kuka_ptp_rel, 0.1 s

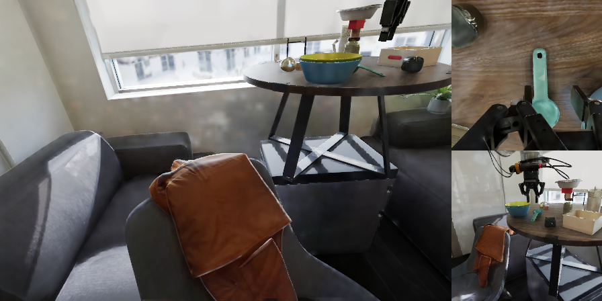R joints -11 12 -17 -93 7 109 -39, 583 -269 114, 10 2 -99, -19 98 0, 47. Camera 175 521 160, 78 -41 -47, -50 -87 -7

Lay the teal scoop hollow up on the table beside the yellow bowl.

PTP_REL {A1 -0.12, A2 0.03, A3 0.05, A4 0.11, A5 0.08, A6 -0.20, A7 -0.16}
GRIP(46.0)
